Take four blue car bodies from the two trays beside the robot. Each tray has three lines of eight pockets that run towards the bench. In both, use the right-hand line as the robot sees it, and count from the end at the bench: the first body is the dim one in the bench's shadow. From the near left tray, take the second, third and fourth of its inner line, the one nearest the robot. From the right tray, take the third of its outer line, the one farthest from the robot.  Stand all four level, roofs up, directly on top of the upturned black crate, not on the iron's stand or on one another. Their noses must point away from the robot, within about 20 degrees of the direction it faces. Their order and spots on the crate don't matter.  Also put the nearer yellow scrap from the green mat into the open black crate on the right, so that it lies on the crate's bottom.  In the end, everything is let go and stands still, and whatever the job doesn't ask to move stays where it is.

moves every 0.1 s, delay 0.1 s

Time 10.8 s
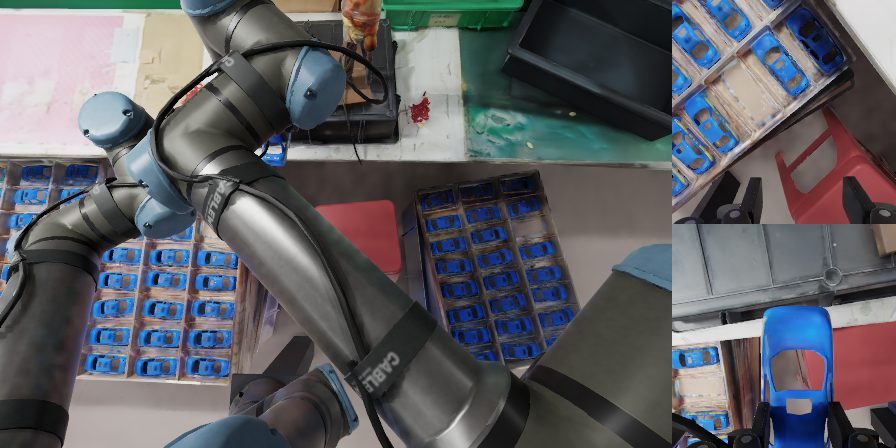C580 R467642327500600500599500488041 L424676297500600500559500580056

R490522573 L475562459500478500500
R494523561 L476562459500479500500
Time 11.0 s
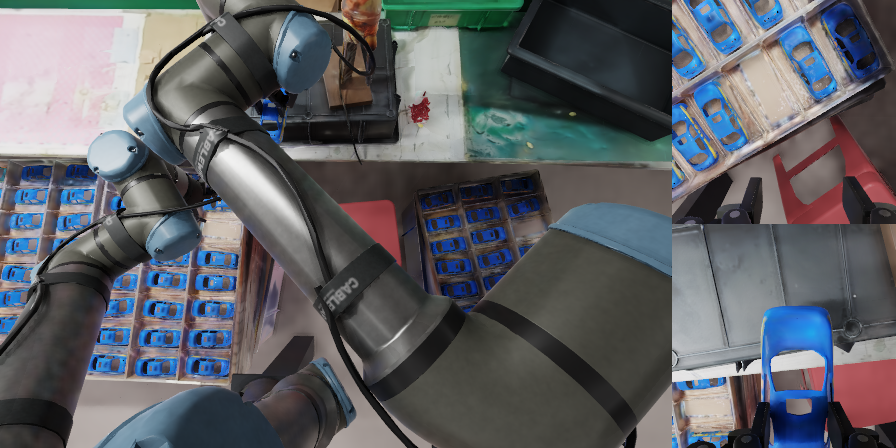C580 R465645341500600500599500488041 L419688290500600500548500588056

R497525549 L476562458500478500500
R499524527 L476561458499478500500
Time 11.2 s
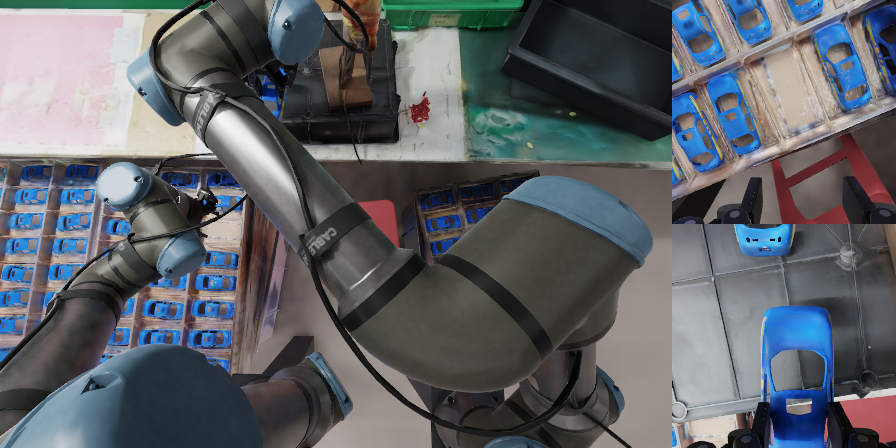C580 R464649350500600500599500488041 L415699282500600500535500593056

R501521516 L475561458499478500500
R501513504 L479559464499482500500
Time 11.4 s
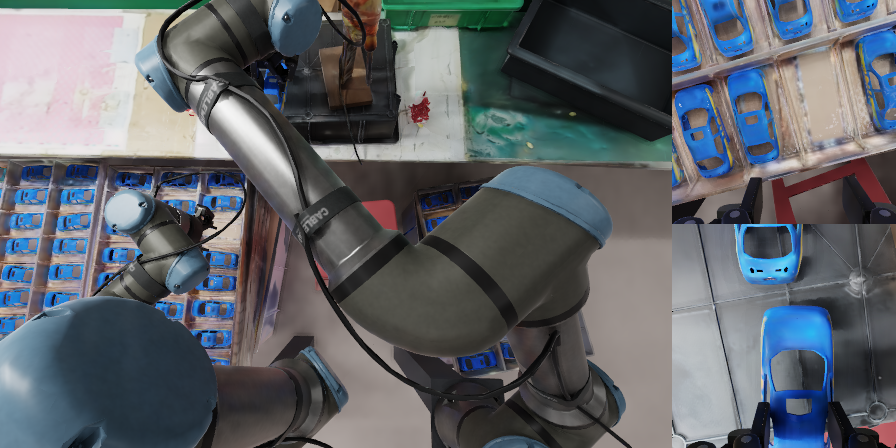C580 R464653354500600500599500488041 L410710275500600500522500598056

R501508502 L483557469500485500500
R501503501 L491544483500492500500
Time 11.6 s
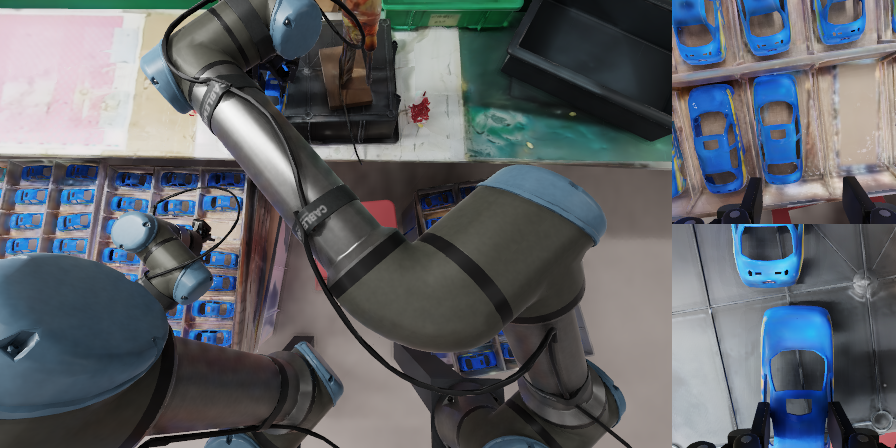C580 R464654354500600500599500488041 L407721269500600500512500599056

R501503500 L496533491500496500500
R501503500 L500516499
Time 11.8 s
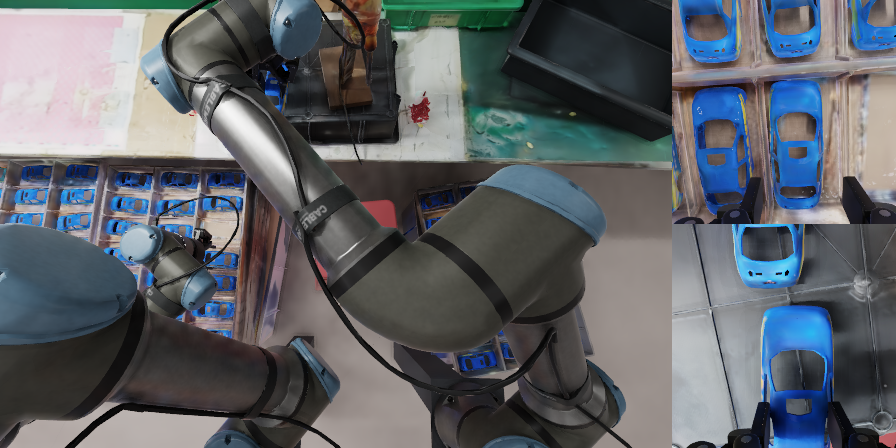C580 R464654354500600500599500488041 L406728267500600500509500600056

R501502500 L500507499
hold
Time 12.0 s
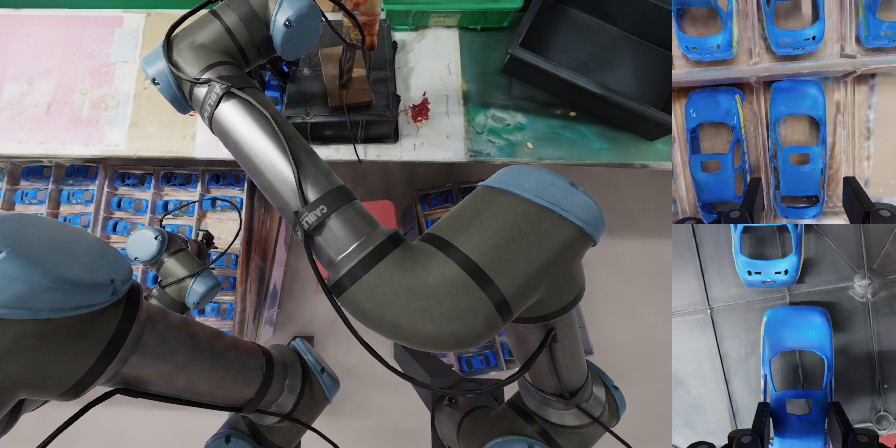C580 R464654354500600500599500488041 L406729267500600500509500600056

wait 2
R500503500 L499507499
R500505500 L499514499
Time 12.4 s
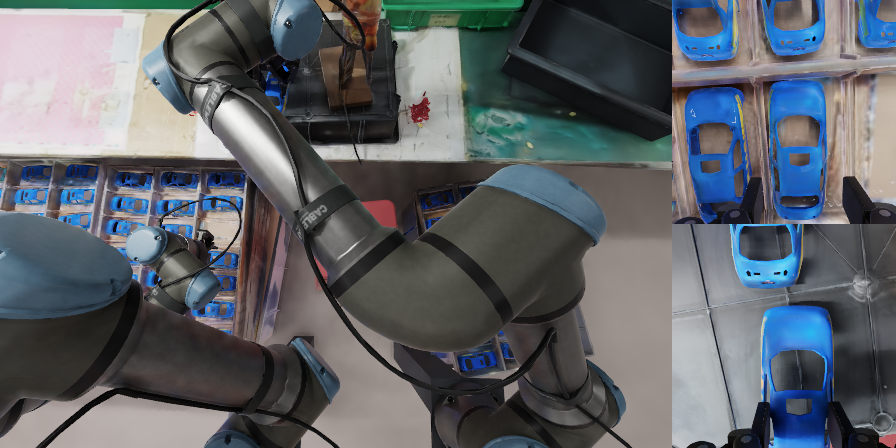C580 R464655354500600500599500488041 L406730267500600500509500600056

R500505500500500500515 L500520500
R500503500500500500515 L500520500
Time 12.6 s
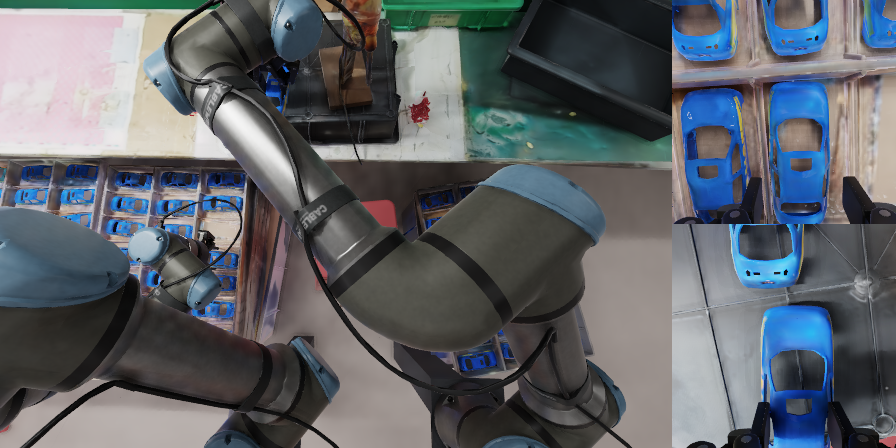C580 R464656354500600500599500488041 L406733267500600500509500600056

R500491500500500500515 L500517500
R500482500500500500511 L500514500
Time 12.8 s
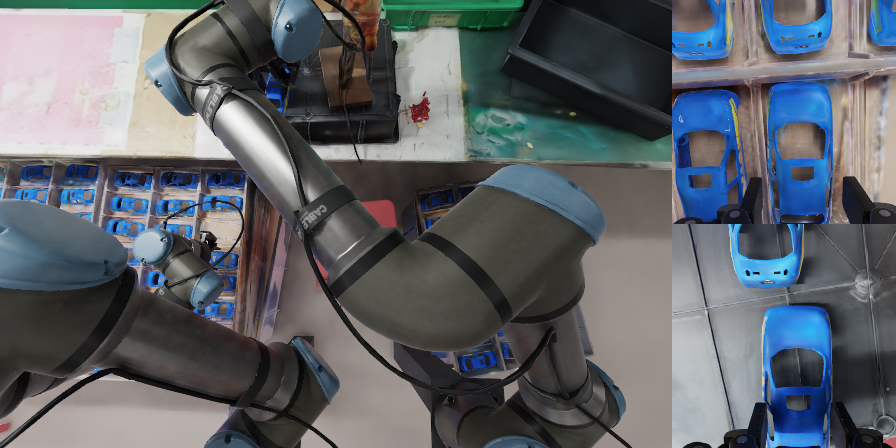C580 R464655354500600500599500488056 L406737267500600500509500600056

R500473492500499500500 L500508500500500500460
R499471483500498500500 L501503500500500500460
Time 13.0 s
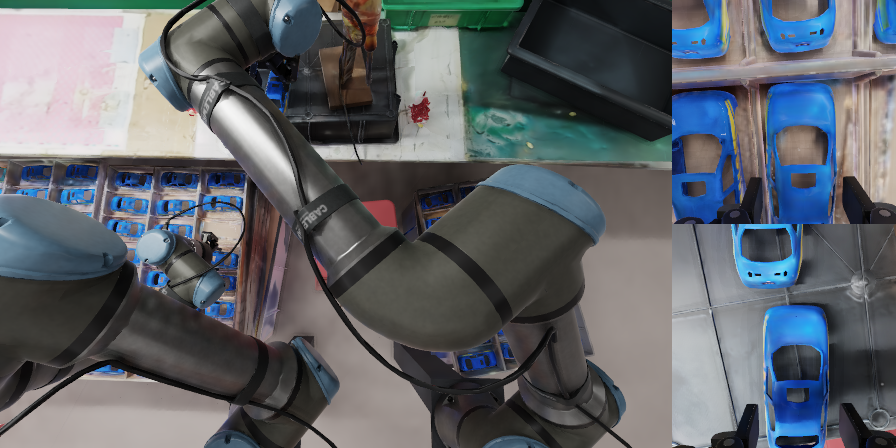C580 R464651354500600500599500488055 L406739267500600500509500600056

R498479460500495500500 L501500500500500500460
R496489443500494500500 L501498499500500500460
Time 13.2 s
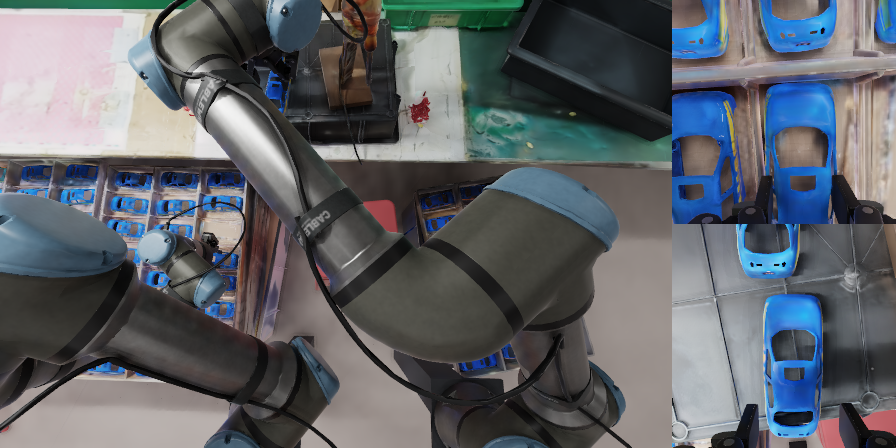C580 R464647349500600499600500490055 L406738267500600500508500600042

R502497428501492500500 L500490500500500500460
R506496425501492500500 L500481500500500500460
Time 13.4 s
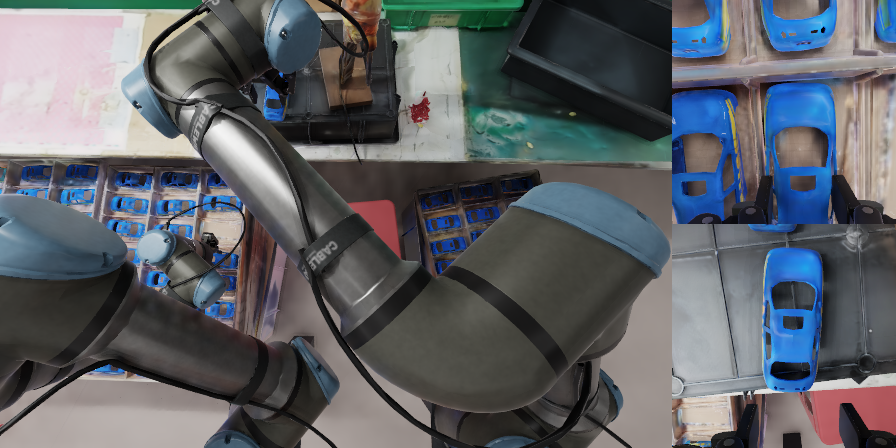C580 R464647336501600499600499495055 L406738267500600500508500600042

R526498430501491500500 L500461500
R539498438500491501500 L500450501
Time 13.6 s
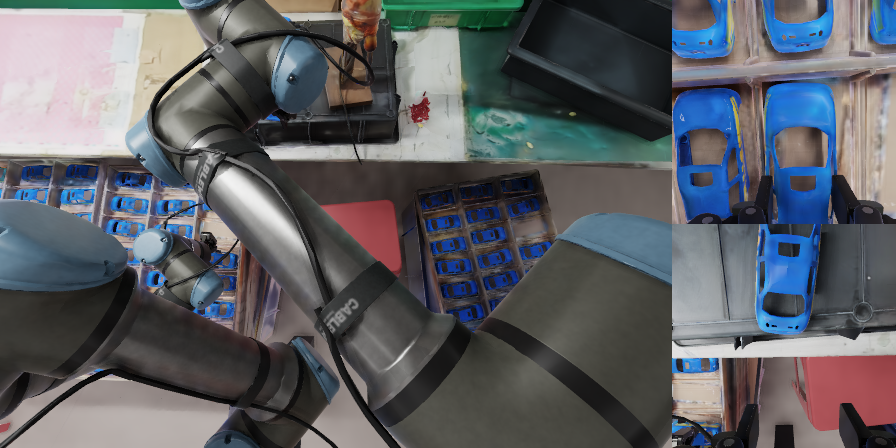C580 R467647322501600500600499500055 L406732267500600500508500600042

R560500458500491501500 L503440511500505500490
R568500472500491501500 L506440521500511500490
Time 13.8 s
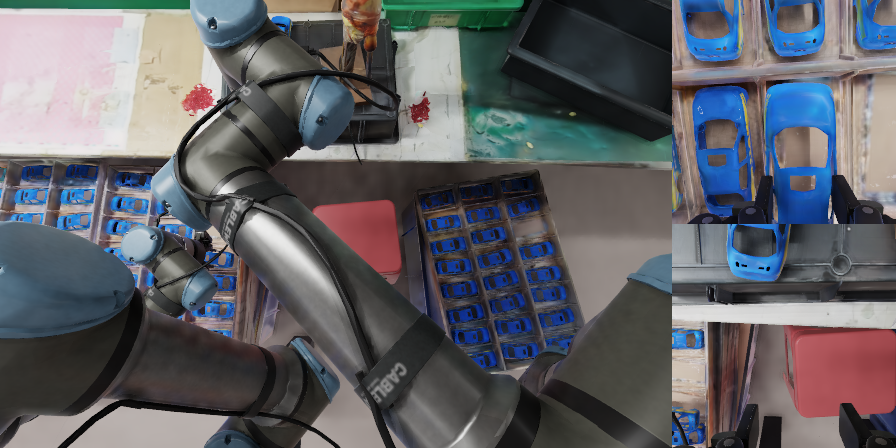C580 R477647312500600500600500506055 L406721267500600500509500600042

R577501490500491500500 L510437534500519500490
R577501497501491500500 L511436540501522500490
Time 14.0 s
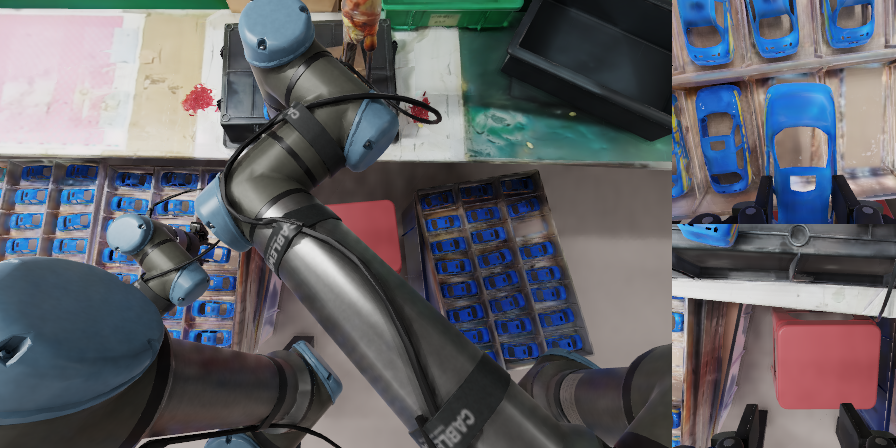C580 R491647310500600499599500512055 L408710273501600499520500598042

R578502502501491500500 L513435544501523500490
R578502502501491500500 L513436544500523500490
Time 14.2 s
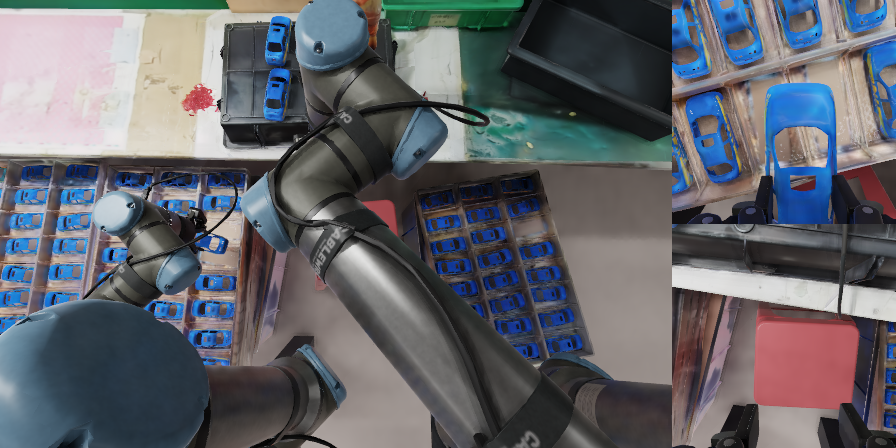C580 R505648310501600500598499518055 L410698281501600500534500594042

R578503502500491500500 L514436544500523501490
R578503503500491500500 L513436544500524501490
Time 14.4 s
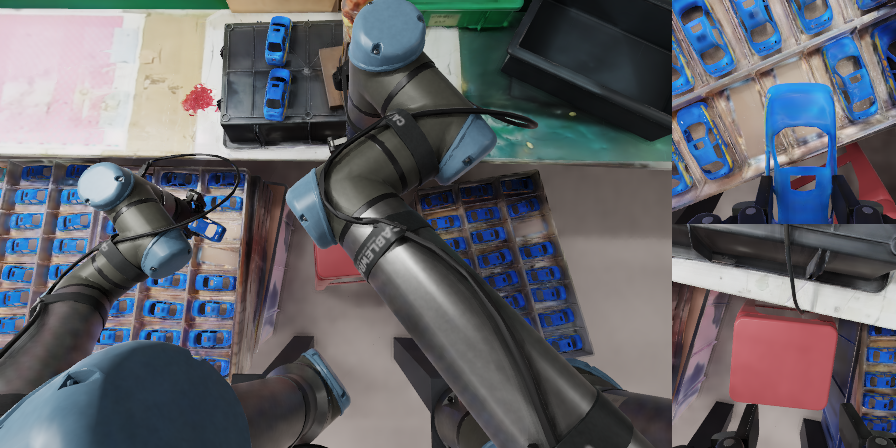C580 R520649310501600500597499524055 L413686289500600499548500588042

R578505505500491501500 L514436544501524500490
R578506507500491501500 L514437546500524500490
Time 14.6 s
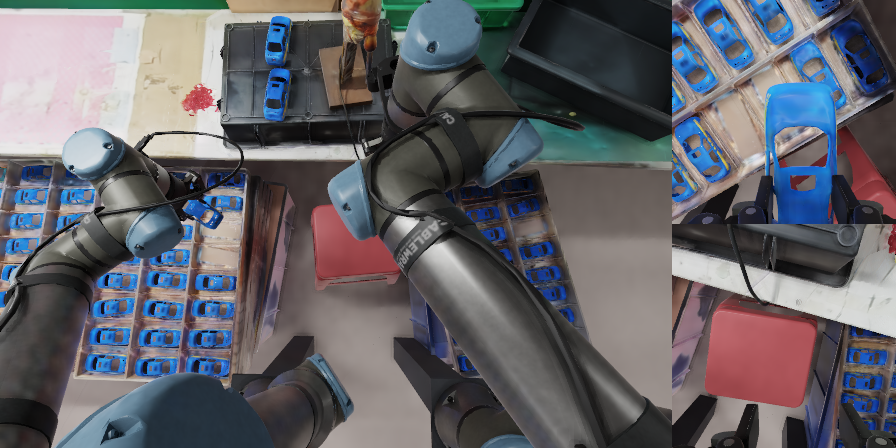C580 R534650311501600500596500529055 L415675297500600500561500580042

R577508509500492500500 L516442550500523500490
R576509511500492500500 L518446555500523500490
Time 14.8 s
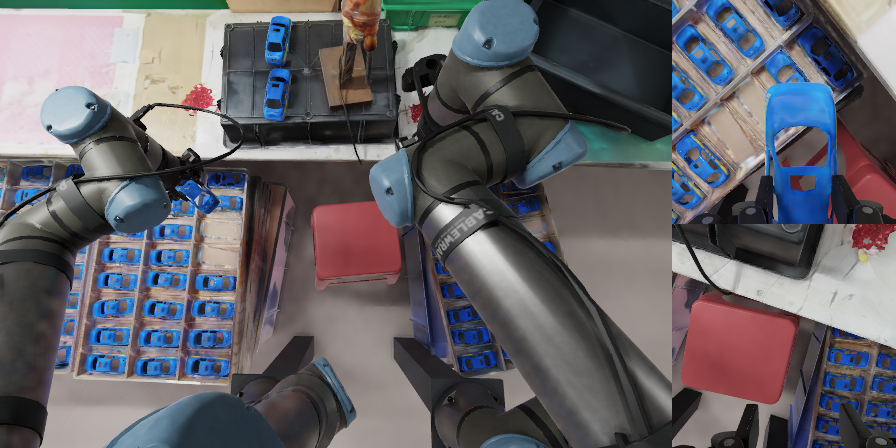C580 R548651313500600499594500534055 L418663306500600500572500570042

R575512514501491500508 L520457560500523500490
R575515516500491500508 L522464564500524500490
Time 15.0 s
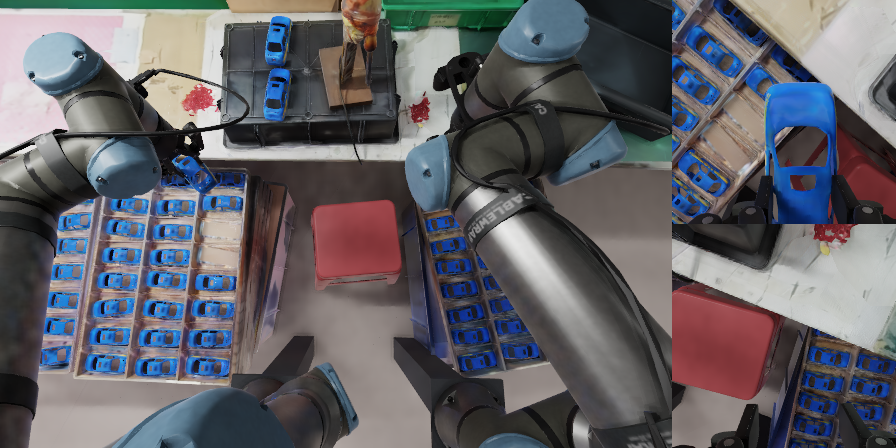C580 R562653315500600500592500539056 L421654317500600500581500559042

R574517518500491500508 L523476569500524500490
R574518521500491500500 L524482571500524500490
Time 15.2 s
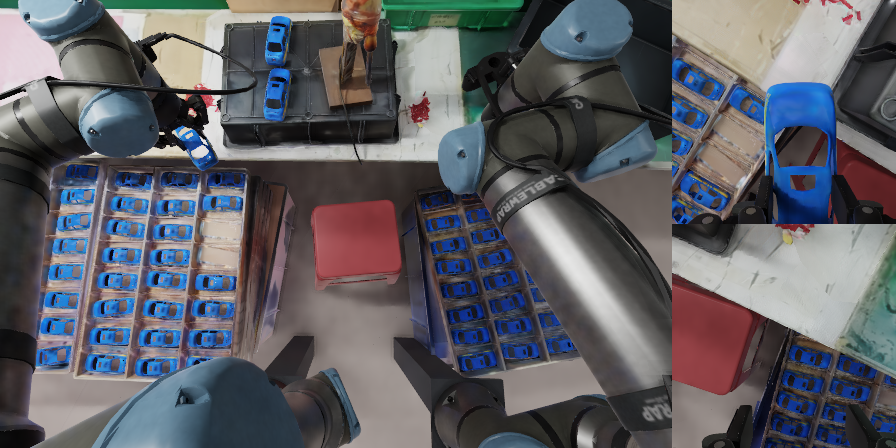C580 R576656318500600500590500545064 L425649329500600500589500545042

R572520523500491500500 L525493573500523500490
R571521525500491500500 L526499573500523500490
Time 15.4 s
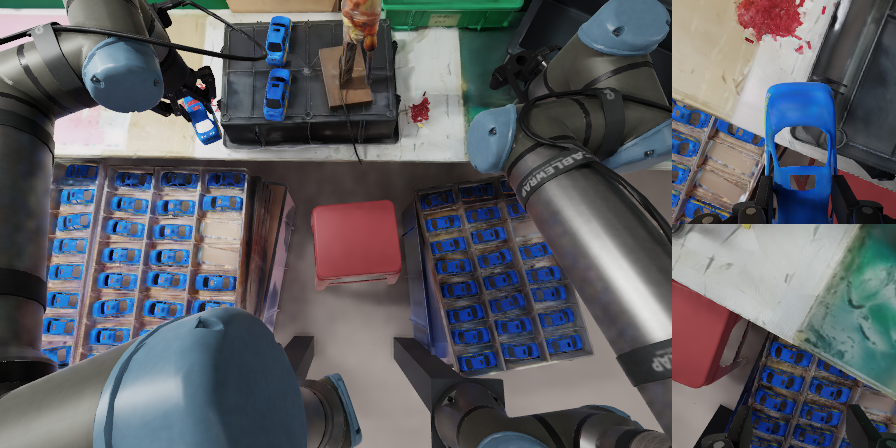C580 R590660322500600500587500550064 L430646343500600500595500532042

R569523527500491500500 L526504574499523500490
R568524529501491500500 L526504574499524500490
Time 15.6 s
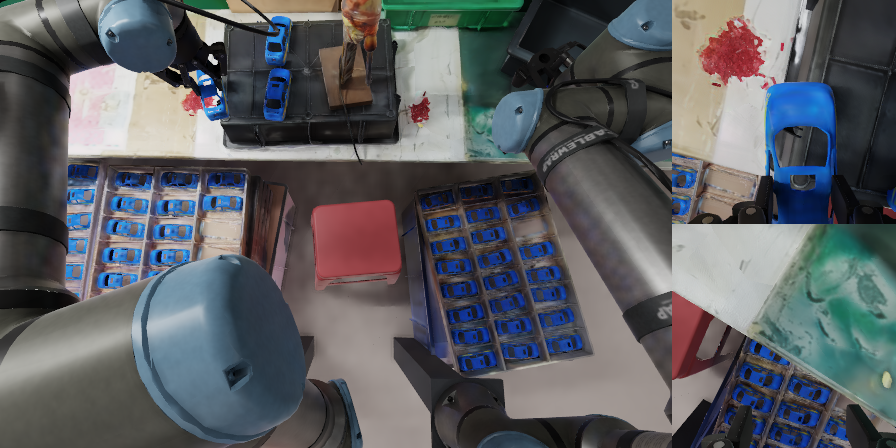C580 R603664327500600500584500555064 L434647356500600500598500518042

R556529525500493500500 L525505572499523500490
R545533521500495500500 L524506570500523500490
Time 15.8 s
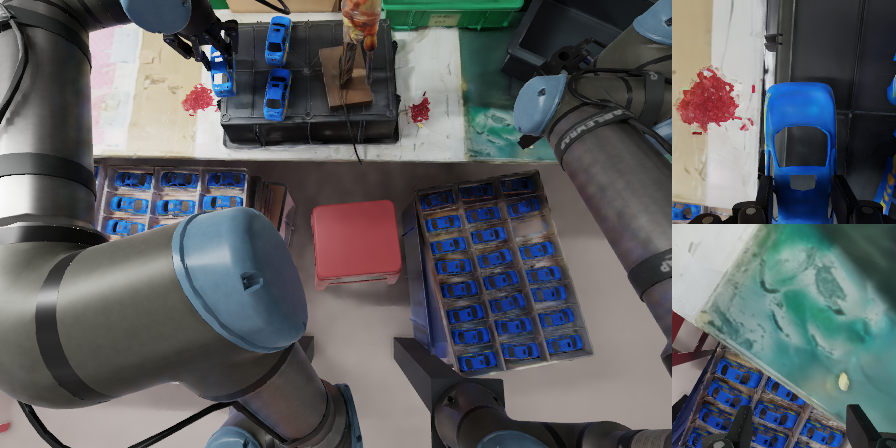C580 R614669332500600500581500559064 L439647370500600500600500502042

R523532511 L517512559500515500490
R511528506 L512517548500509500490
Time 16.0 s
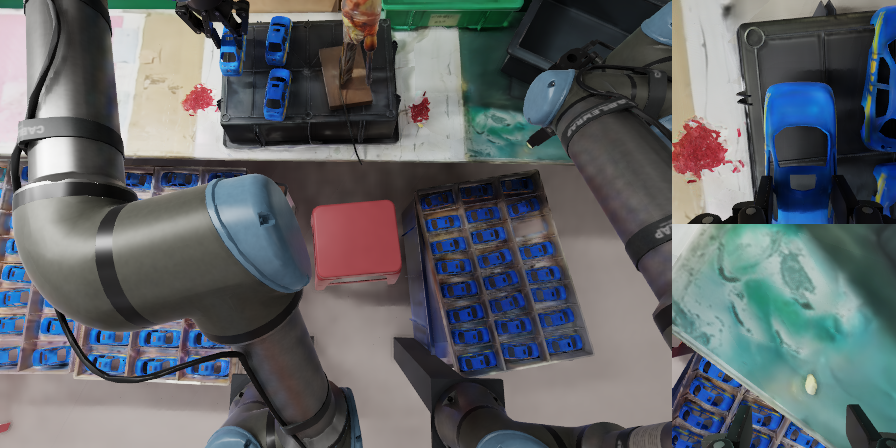C580 R620676335500600500579500561064 L443648382500600500599500490042

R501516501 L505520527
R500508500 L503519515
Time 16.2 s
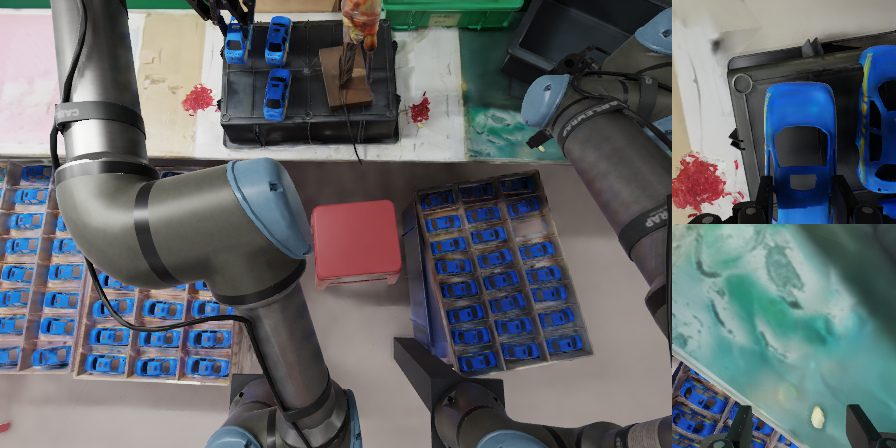C580 R620679335500600500579500561064 L444651389500600500599500488042

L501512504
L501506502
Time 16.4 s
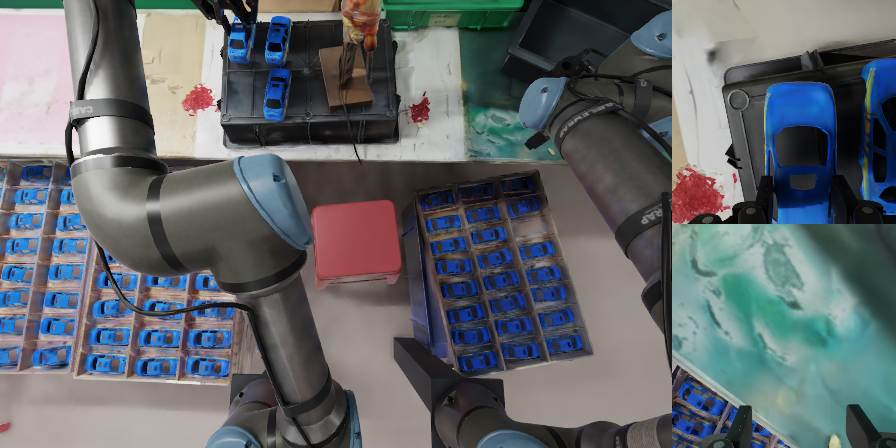C580 R620680335500600500579500561064 L443654389500600500599500488042

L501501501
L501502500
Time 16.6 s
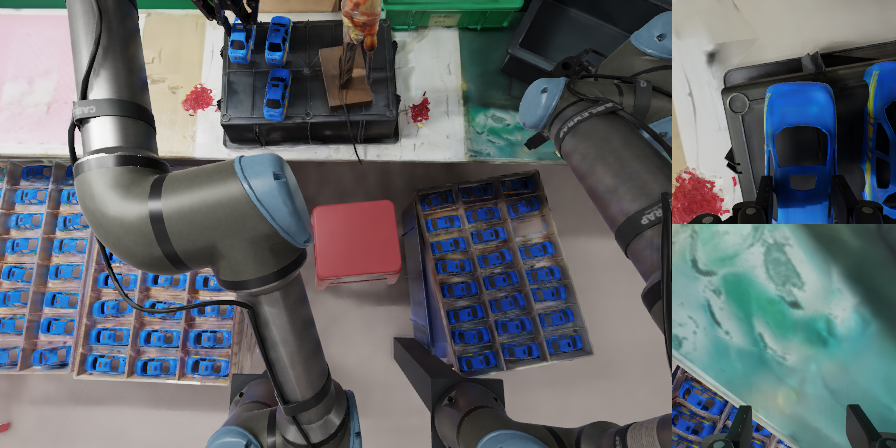C580 R620680335500600500579500561064 L443654389500600500599500488042

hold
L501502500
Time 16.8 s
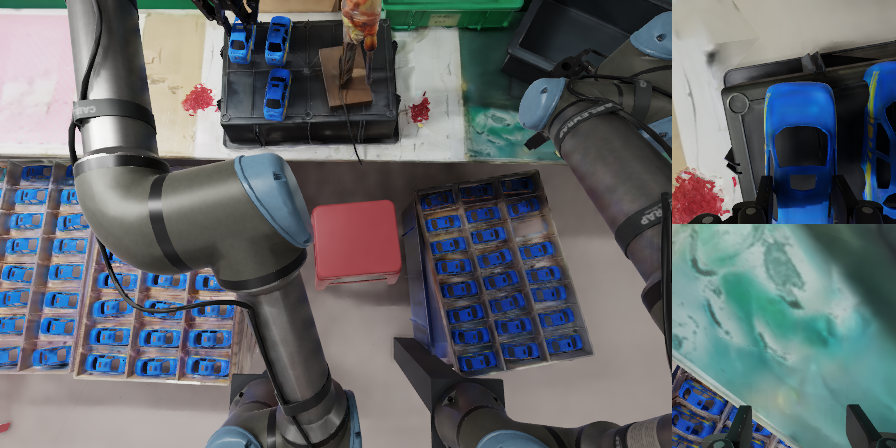C580 R620680335500600500579500561064 L443654389500600500599500488042

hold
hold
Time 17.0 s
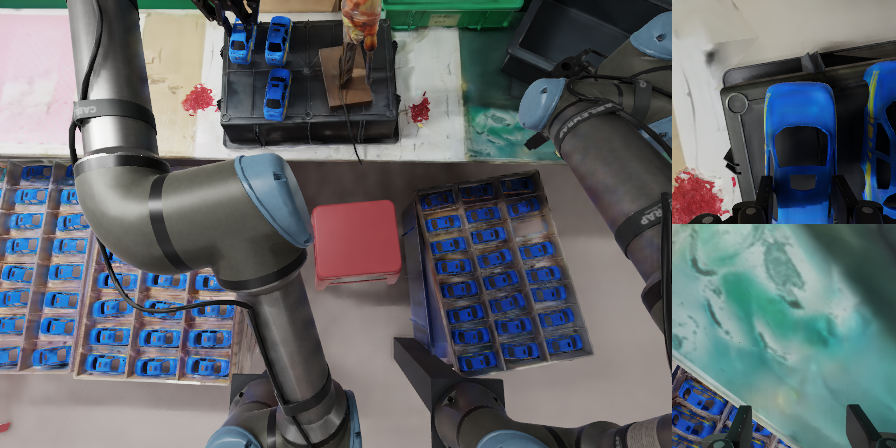C580 R620680335500600500579500561064 L444655390500600500599500488042

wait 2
R509499497 L500504500
R518499495500499500500 L500508500
R534499490500498500500 L500507500500500500514
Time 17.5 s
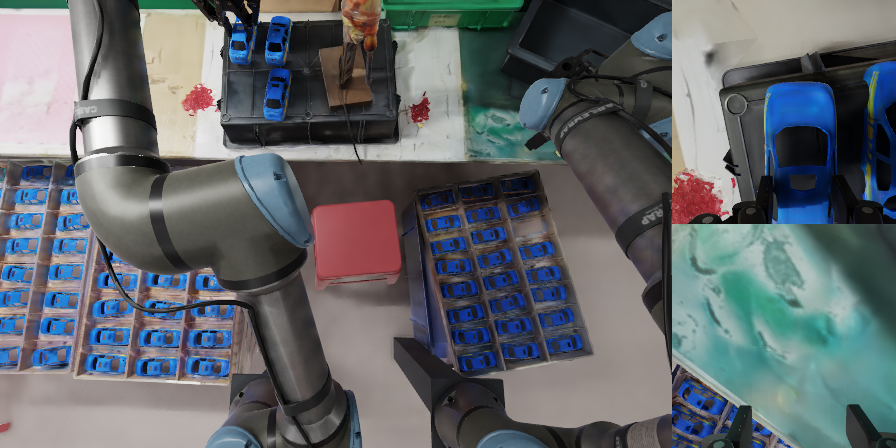C580 R623680334500600500579500561064 L444656390500600500599500488042

R543500487500497500500 L500503500500500500514
R540500488 L500491500500500500514
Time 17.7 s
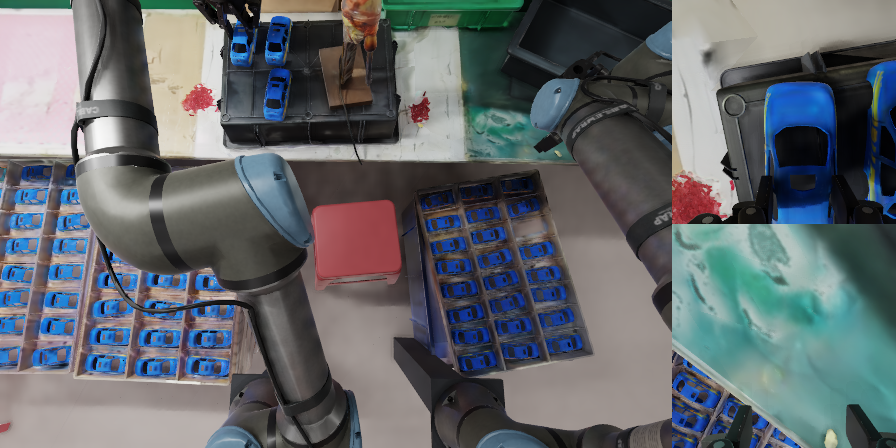C580 R630679332500600500578500562064 L444657390500600500599500488046

R531501491 L501482500500500500510
R515501496 L499474493500502500500
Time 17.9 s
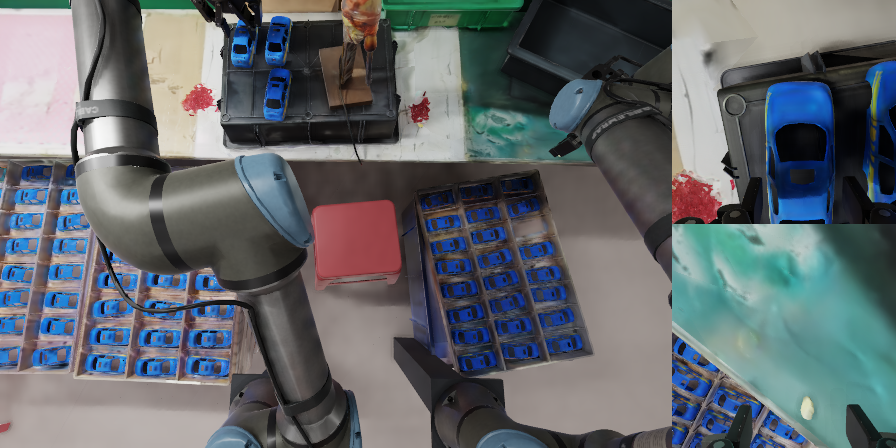C580 R636679330500600500578500563064 L444654390500600500599500488056

R507501498 L497473486500504500500
L491481466501511501500
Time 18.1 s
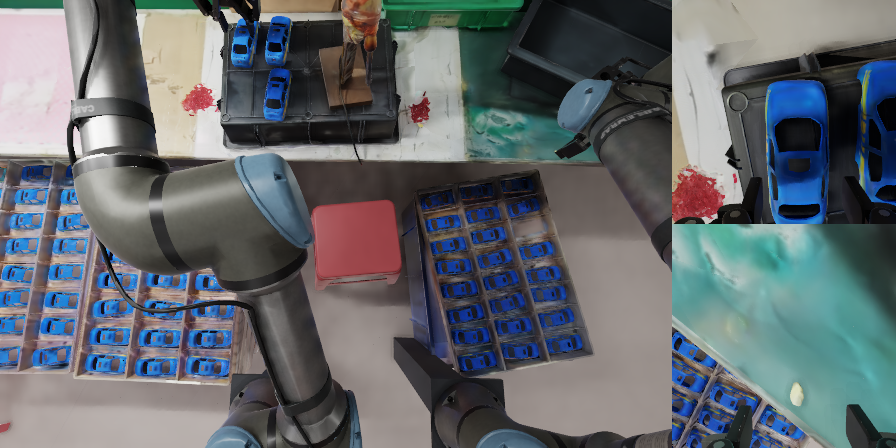C580 R638679329500600500578500563064 L444650388500600499599500485056

L486490452502516502500
L482498435503522502500
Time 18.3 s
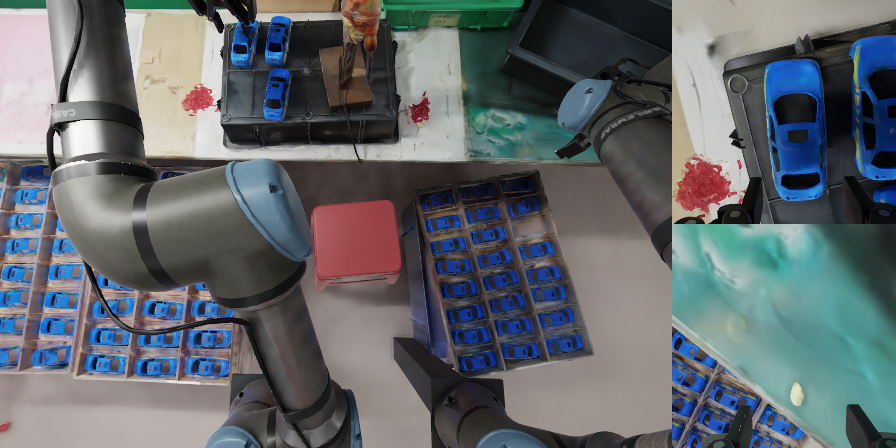C580 R638679329500600500578500563064 L442648379499600500597501476056

L481498432503523502500
L480501428503525502500
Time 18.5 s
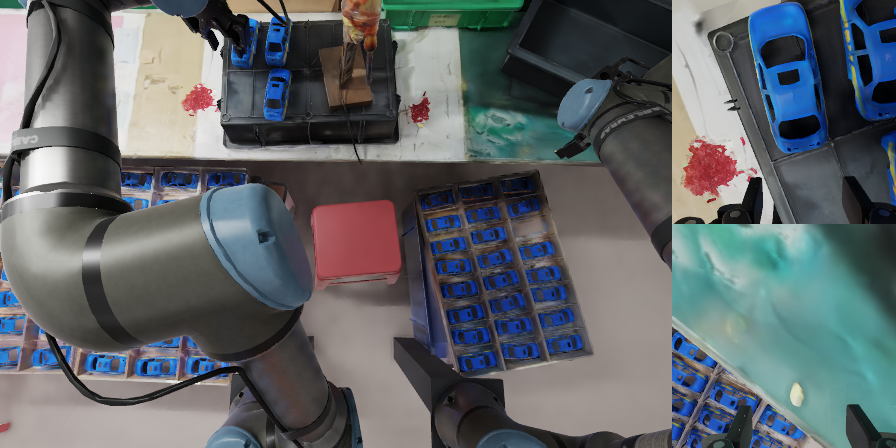C580 R638679329500600500578500563064 L438649367498600502592502462056

L480504429503525502500
L478510429503525502500
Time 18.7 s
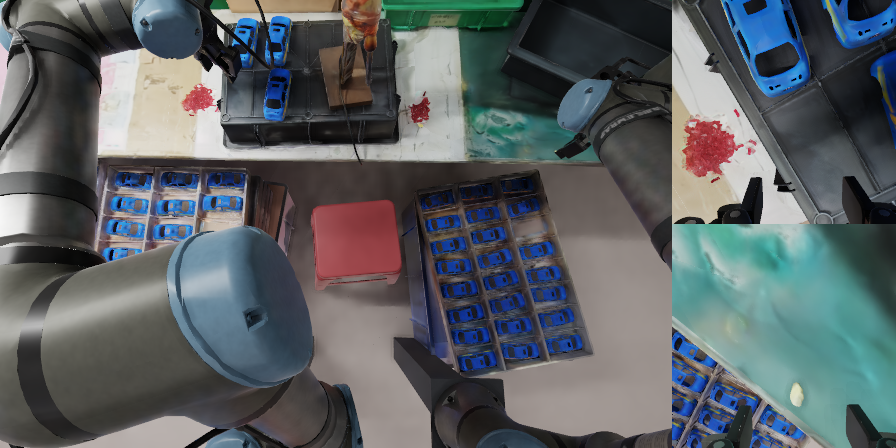C580 R638679329500600500578500563064 L435650354498600504585504447056

L477514431503525502500
L476523435503525502500
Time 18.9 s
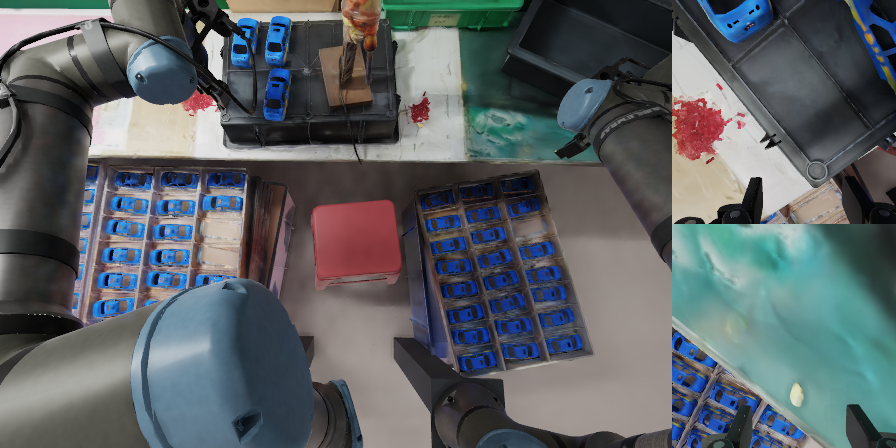C580 R638679329500600500578500563064 L431653341497600506575506434056

L476528438503525502500
L475538443503525502500
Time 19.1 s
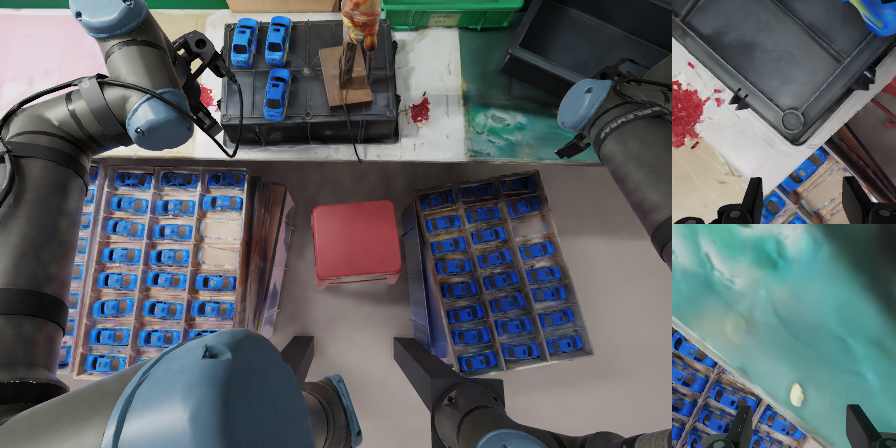C580 R638679329500600500578500563064 L426659329497600508563508423056

L475542447503525502500
L475550454503525502500
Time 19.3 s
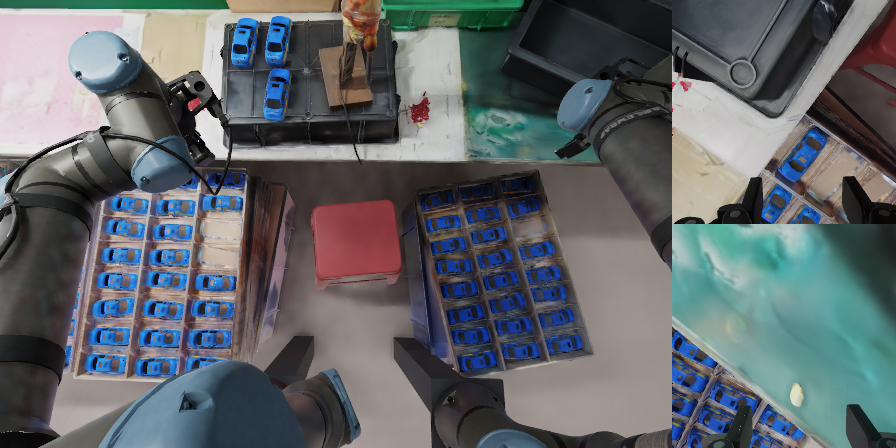C580 R638679329500600500578500563064 L422667319497599510550510414056

L475554459503525502500
L475560467503525502500
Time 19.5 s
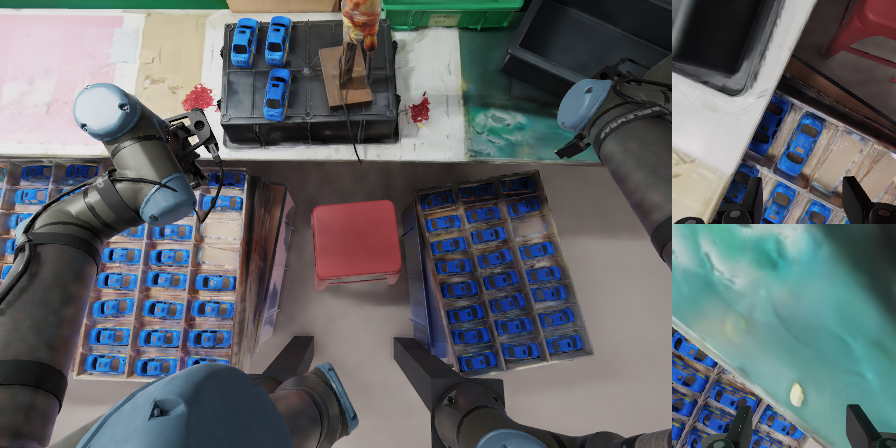C580 R638679329500600500578500563064 L417676311498599513535513407056

L476564471503525502500
L478568479503525502500
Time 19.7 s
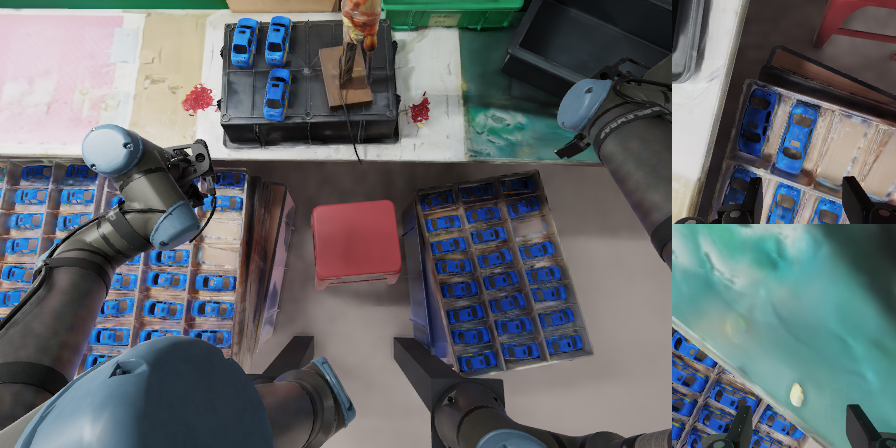C580 R638679329500600500578500563064 L413688306499599515519515403056

L480570483502525502500
L487571493501515501500
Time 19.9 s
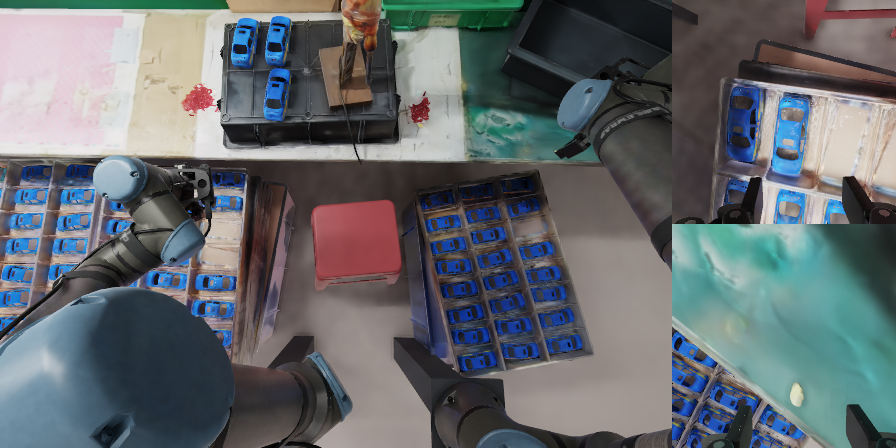C580 R638679329500600500578500563064 L409701303500599517503517401056

L493570499500506500500
L499560513
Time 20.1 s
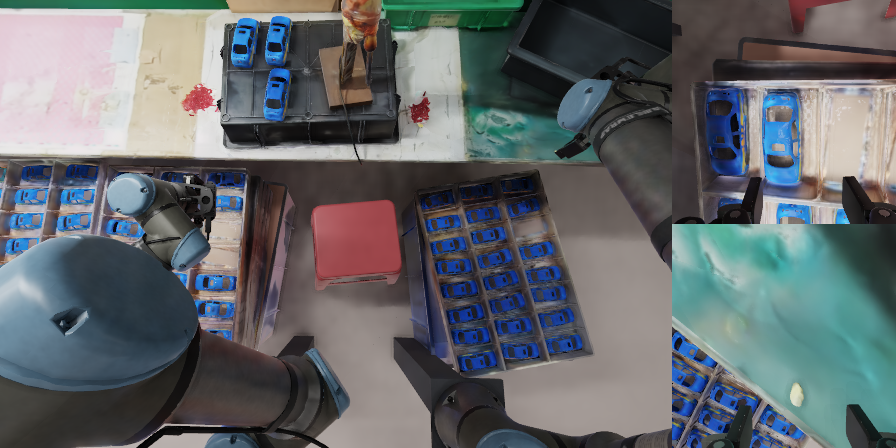C580 R638679329500600500578500563064 L408714302500599517498517401056

L499549523
L501532525
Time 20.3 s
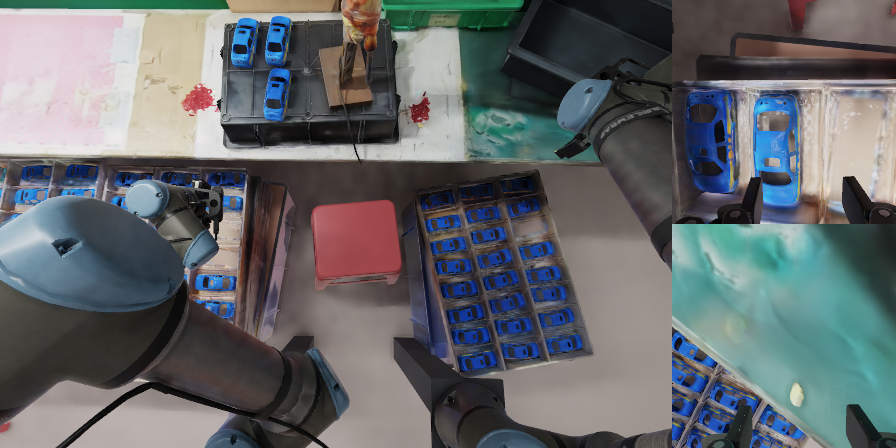C580 R638679329500600500578500563064 L407724306501599517498517401056

L500523520
L500510510
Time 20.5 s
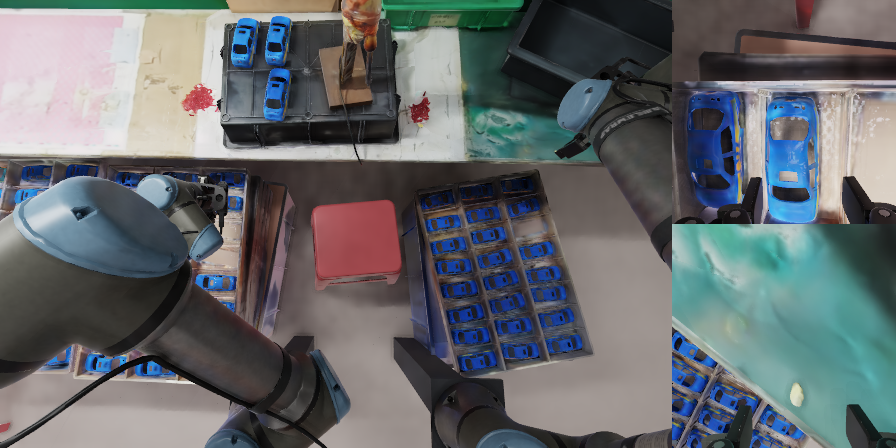C580 R638679329500600500578500563064 L408728310501599517498517401056

L499504505
hold
